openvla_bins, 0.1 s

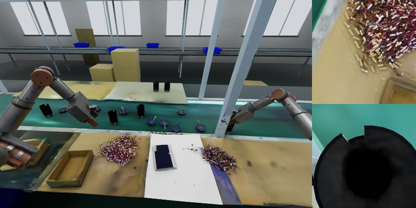R 492 107 839, -44 55 71, 62 -38 68, 72. L -319 80 663, 39 69 61, 36 49 -79, 72. Base. Camera 618, 0 -85 -52

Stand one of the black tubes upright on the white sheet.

128 131 131 130 129 129 254 128 128 128 128 128 128 255 128 128 128
